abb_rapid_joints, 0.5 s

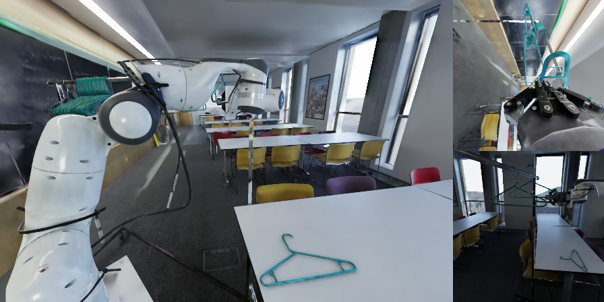R joints -4 20 -10 -76 93 78 -5, 660 148 693, 3 100 0, 2 0 100, 9. Camera 54 -458 683, 70 65 -28, 67 -74 -3
MoveAbsJ [-4.2,19.8,-10.1,-75.8,93.1,77.9,-4.7], vmax, fine, tool0;
g_MoveTo 8.6;

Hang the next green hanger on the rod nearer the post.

MoveAbsJ [-3.7,25.3,-9.7,-71.0,93.8,79.5,-6.5], vmax, fine, tool0;
g_MoveTo 0.0;
